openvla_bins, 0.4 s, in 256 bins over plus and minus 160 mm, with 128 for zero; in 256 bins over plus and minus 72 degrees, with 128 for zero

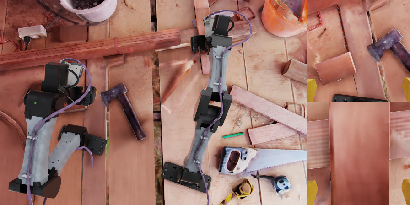R 229 -260 1110, -2 -25 97, 100 -7 0, 93. L -272 -47 910, 8 -20 98, 98 19 -4, 93. Camera 1097, 0 -21 -98

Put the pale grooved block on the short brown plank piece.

130 121 87 140 130 132 255 128 128 128 128 128 128 255
